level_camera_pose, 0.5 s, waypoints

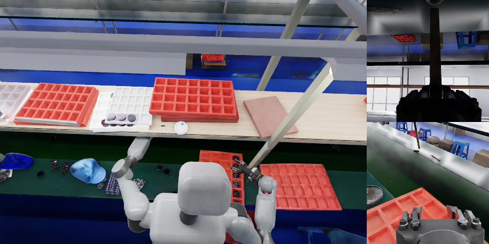R 357 1280 537, -52 53 67, 72 -14 67, 53. L -226 1231 999, 10 22 97, -99 0 10, 25. Camera 1470, 1 82 57, 100 -1 0
R589820384448553567572486567053 L443808500510522597401500510025

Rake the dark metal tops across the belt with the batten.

L444811505508529595400499509000
